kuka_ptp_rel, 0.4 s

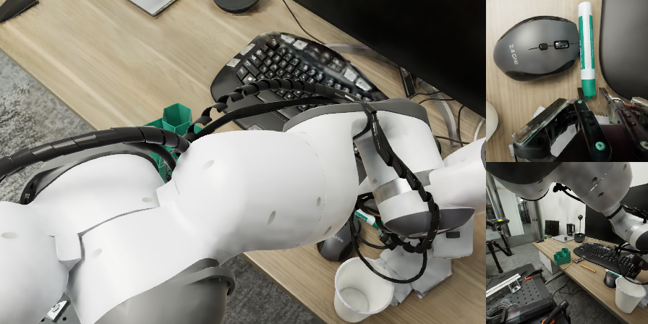R joints -18 64 -3 -64 19 124 54, 719 -201 15, 3 25 -97, 99 9 5, 25. Camera 257 -294 873, 37 37 -85, 71 -70 0

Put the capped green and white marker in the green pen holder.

PTP_REL {A1 0.30, A2 0.69, A3 0.06, A4 1.05, A5 -0.55, A6 -1.06, A7 -0.68}
GRIP(25.3)
